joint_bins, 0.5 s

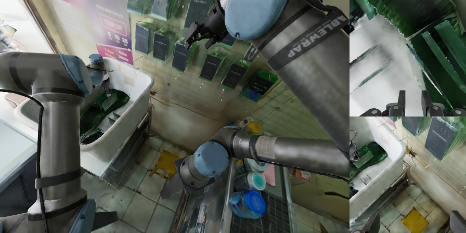R joints -72 -54 -110 -79 84 15, 370 -353 435, 48 3 -88, 2 -100 -2, 88. L joints -100 -153 -64 -53 88 252, 756 37 -140, 0 0 -100, 99 14 0, 24. Camera -59 -40 663, 49 -36 -80, -37 -91 19

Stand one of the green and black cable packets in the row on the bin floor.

128 128 128 128 128 128 255 132 119 148 117 128 103 68
